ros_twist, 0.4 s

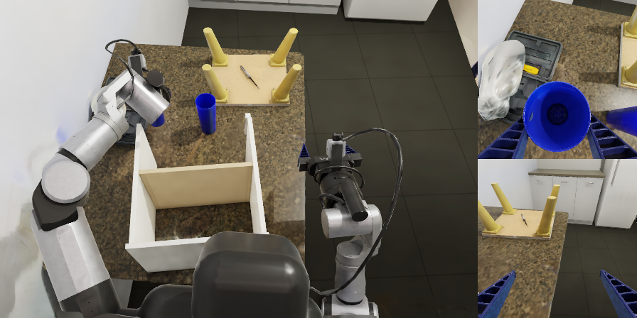R 534 -227 180, 95 13 -28, 14 -99 3, 103. L 657 289 205, 65 20 -74, 29 -96 0, 61. Camera -22 -12 1051, 49 2 -87, 6 -100 1

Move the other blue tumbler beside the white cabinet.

right_twist: {linear: {x: 0.000, y: 0.000, z: 0.000}, angular: {x: 0.00, y: 0.00, z: 0.00}}
right_gripper: {position: 0.103}
left_twist: {linear: {x: 0.038, y: -0.066, z: -0.076}, angular: {x: 0.00, y: 0.00, z: 0.00}}
left_gripper: {position: 0.021}
